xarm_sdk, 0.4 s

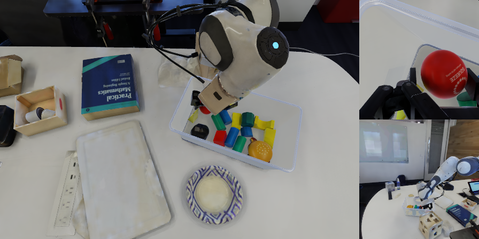R 537 288 33, -22 -24 -95, 3 97 -25, 59. Camera 868 215 598, -45 -2 -89, 0 100 -2
arm.set_servo_cartesian([537.0, 287.8, 33.2, -165.0, -12.0, 175.3])
arm.set_gripper_position(567)

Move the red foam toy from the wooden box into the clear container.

arm.set_servo_cartesian([537.2, 286.9, 44.5, -165.1, -12.1, 175.2])
arm.set_gripper_position(569)
